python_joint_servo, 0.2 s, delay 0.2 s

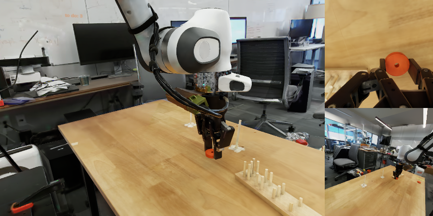R joints -2 31 3 -119 -5 151 15, 586 10 64, 1 -1 -100, 18 98 -1, 36. Camera 210 -357 357, 50 81 -31, 84 -54 -7
arm.servo_j([-0.035, 0.544, 0.050, -2.081, -0.087, 2.635, 0.262])
arm.gripper.move(0.036)

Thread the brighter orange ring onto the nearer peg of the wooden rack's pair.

arm.servo_j([-0.172, 0.494, 0.074, -2.030, -0.042, 2.477, 0.093])
arm.gripper.move(0.000)
